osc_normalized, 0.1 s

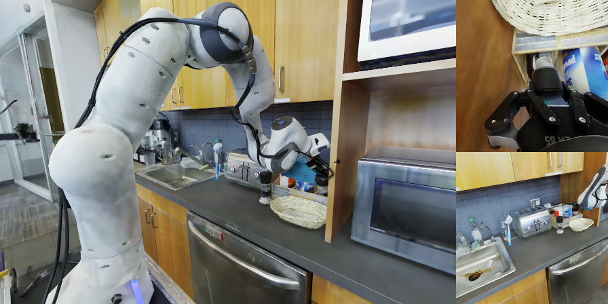R 708 -206 163, 72 -18 -67, 24 97 -1, 54. Camera -118 -436 421, 73 66 -18, 66 -75 -3

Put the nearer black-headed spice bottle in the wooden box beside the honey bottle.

[-0.001, 0.001, -0.016, 0.000, 0.000, 0.000, 0.69]
